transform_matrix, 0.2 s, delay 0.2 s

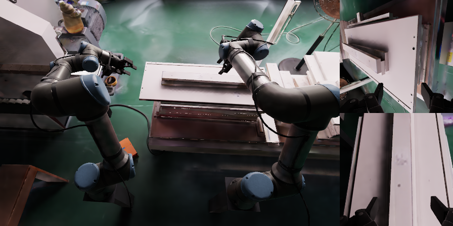R 674 -257 367, -1 40 -92, 100 1 -1, 88. L 654 275 339, 12 -73 -68, 1 68 -73, 69. Camera -172 -10 1219, 52 3 -86, 6 -100 -1
right matrix: -0.010 1.000 -0.011 0.674 0.915 0.013 0.403 -0.257 0.403 -0.006 -0.915 0.367; gripper: 0.088
left matrix: -0.993 0.014 0.121 0.654 -0.079 0.682 -0.727 0.275 -0.093 -0.731 -0.676 0.339; gripper: 0.069

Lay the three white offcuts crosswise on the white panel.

done
